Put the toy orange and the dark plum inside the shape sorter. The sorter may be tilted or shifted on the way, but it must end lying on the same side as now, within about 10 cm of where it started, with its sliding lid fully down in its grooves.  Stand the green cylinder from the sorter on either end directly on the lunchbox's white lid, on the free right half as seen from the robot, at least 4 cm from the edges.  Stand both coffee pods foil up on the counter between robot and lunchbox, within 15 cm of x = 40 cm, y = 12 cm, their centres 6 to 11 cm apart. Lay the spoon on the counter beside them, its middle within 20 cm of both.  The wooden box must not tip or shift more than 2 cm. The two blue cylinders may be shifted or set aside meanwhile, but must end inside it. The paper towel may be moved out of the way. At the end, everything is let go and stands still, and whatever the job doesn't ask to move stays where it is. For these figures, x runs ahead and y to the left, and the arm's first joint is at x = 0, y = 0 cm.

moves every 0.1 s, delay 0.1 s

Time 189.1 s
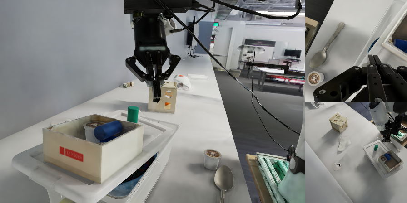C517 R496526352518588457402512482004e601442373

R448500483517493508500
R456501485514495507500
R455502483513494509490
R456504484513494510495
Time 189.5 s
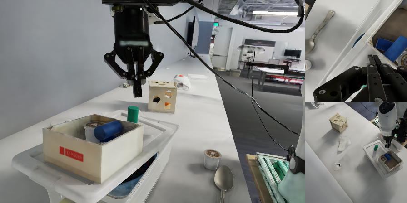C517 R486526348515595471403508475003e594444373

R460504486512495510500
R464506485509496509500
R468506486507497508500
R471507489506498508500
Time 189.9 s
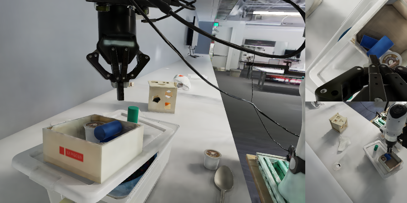C517 R478528345509598482405503469000e590445372

R473506490505499507500
R476505490504499506500
R479504490504500506500
R480503490504500505500
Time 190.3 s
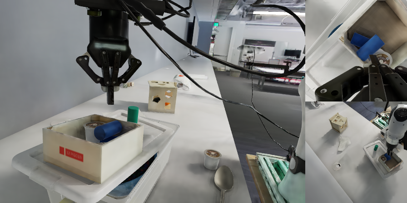C517 R473530344505599485406500467000e588446372

R480503490504500505500
R480503489503500505500
R483502491503500505500
R485502492502501504500
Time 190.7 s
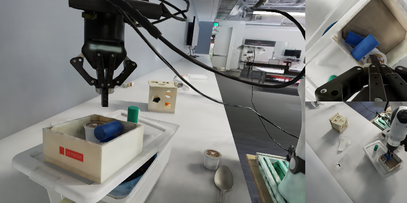C517 R471530343503599488406498465000e587447371

R488501493501501503500
R489500493501501503500
R489500494501501503500
R489500494501501503500
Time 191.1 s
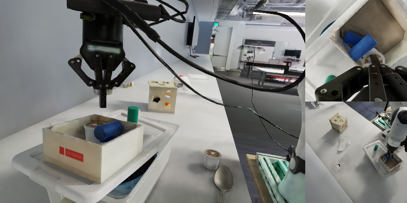C517 R470531342502599488406498465000e586447371

R491500494
R494500496
R496500499
R498500501
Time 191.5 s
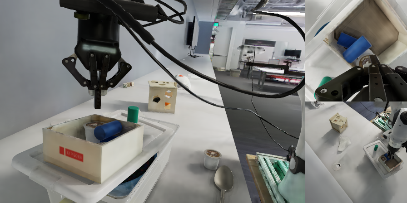C517 R468531340500599489406496466000e586447371

R499500503
R500500502
hold
hold
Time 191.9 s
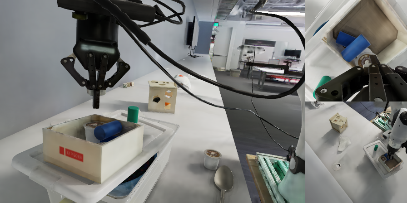C517 R468531341500599489406496466000e585448371

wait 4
R500507503
R498515506
R497523508
R497527509500500500500
R498523508
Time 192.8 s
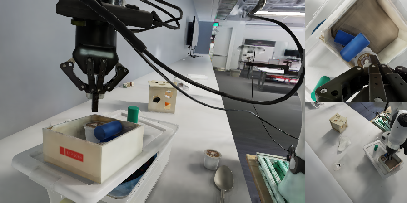C517 R466535342500599489406496467000e584448371

R499519507
R500515506
R501512506
R502510505500499500500
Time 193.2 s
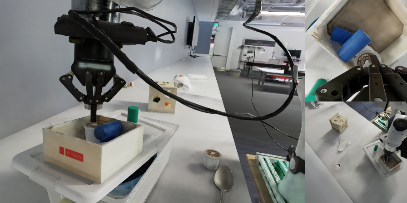C517 R465540344500599489405496468000e582449372

R504507502500499500514
R505505499500499500512
R506503496500499500518
R507503494500499500509
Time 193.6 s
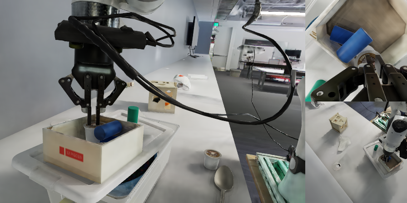C517 R465541344500599489405497468013e581449372

R507502494500499501508
R506502496
R506502498
R506501500
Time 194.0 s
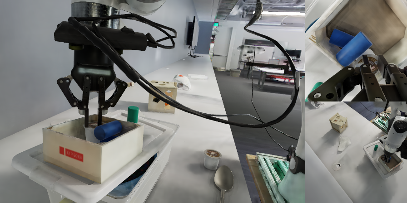C517 R466542343500599489406496467021e581449371

R507500500
R506500500
R506499500
R506499500
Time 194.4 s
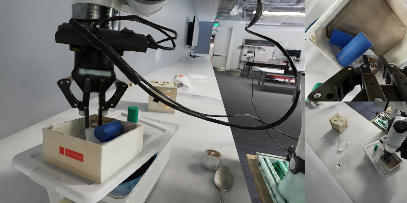C517 R466542342500599489406496467021e582449371

R504499500
R502499501
hold
hold
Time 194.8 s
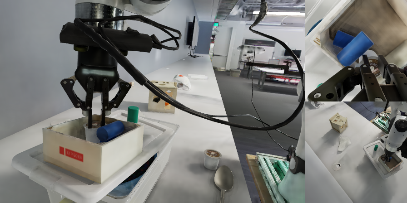C517 R467542342500599490406496467021e583448371

hold
hold
hold
hold
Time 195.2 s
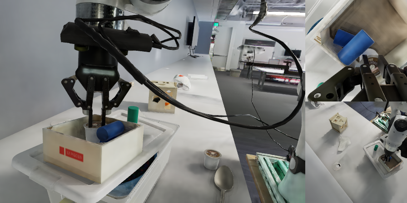C517 R467542343499599489406496467021e583448371

hold
R499501499500500499516
R499501499500500499516
R498502499500500499529
R498502498500500499519
